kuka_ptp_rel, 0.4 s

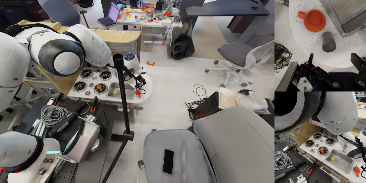R joints -29 58 -3 -92 8 168 -3, 621 -393 106, 24 -15 -96, 56 83 1, 87. Camera 23 -467 834, 56 9 -82, 16 -99 1

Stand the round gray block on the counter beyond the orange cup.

PTP_REL {A1 -0.05, A2 -1.35, A3 0.02, A4 -1.18, A5 -0.24, A6 -0.19, A7 0.11}
GRIP(87.6)
